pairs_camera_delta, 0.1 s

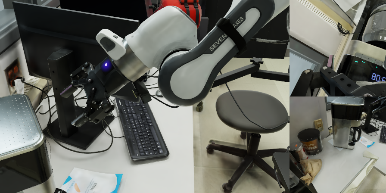R -178 32 718, -77 59 25, 42 75 -50, 82. Camera 711, 0 -85 -53

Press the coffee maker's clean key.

position x=+16 y=+4 z=-7 rotation rx=+0.2 ry=-0.1 rz=-0.7 grip=+6
